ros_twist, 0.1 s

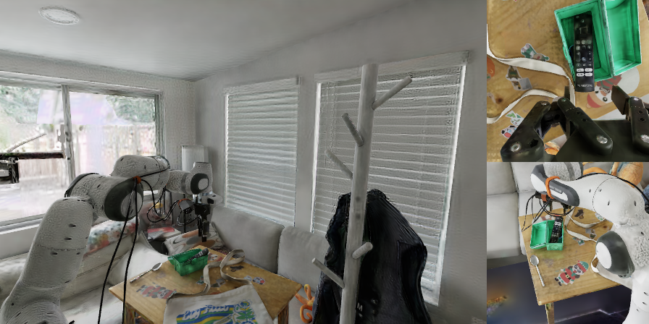R 627 196 141, -1 0 -100, 38 92 0, 59. Camera -56 -727 635, 71 69 -12, 70 -71 2

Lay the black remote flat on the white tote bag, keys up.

twist: {linear: {x: 0.015, y: -0.003, z: -0.047}, angular: {x: 0.00, y: 0.00, z: 0.00}}
gripper: {position: 0.059}
